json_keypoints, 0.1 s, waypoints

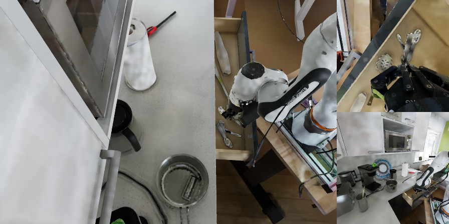R 208 273 -73, -2 1 -100, -10 100 1, 6. Camera -79 734 948, 39 -20 -90, -48 -88 -1
{"arm": {"points": [210.3, 272.0, 46.7, 209.3, 260.1, -73.4, 206.7, 285.6, -73.2]}}

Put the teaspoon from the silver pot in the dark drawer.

{"arm": {"points": [217.9, 275.1, 11.5, 218.9, 264.5, -108.4, 216.3, 284.6, -108.5]}}
